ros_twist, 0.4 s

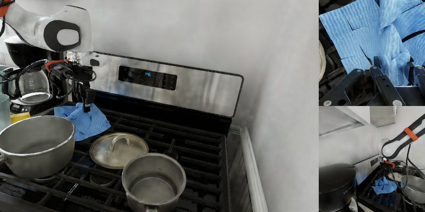R 643 -72 109, 0 0 -100, 34 94 0, 38. Camera 124 -605 474, 83 35 -43, 43 -90 10

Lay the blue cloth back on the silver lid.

twist: {linear: {x: 0.000, y: 0.001, z: 0.001}, angular: {x: 0.00, y: 0.00, z: 0.00}}
gripper: {position: 0.000}
